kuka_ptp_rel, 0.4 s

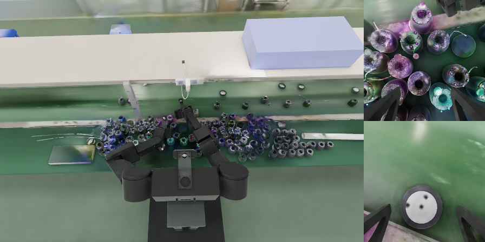R joints -46 -9 27 -33 -13 -2 42, 640 0 30, 56 19 -81, 34 -94 1, 88. L joints 37 -31 -66 108 40 53 -67, 434 120 113, 49 -11 -87, -21 -98 1, 67. Camera -195 6 1341, 50 0 -87, -3 -100 -2

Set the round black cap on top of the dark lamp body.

R: PTP_REL {A1 -1.98, A2 -0.63, A3 1.75, A4 5.84, A5 -2.65, A6 0.27, A7 -3.90}
R: GRIP(86.9)
L: GRIP(68.5)
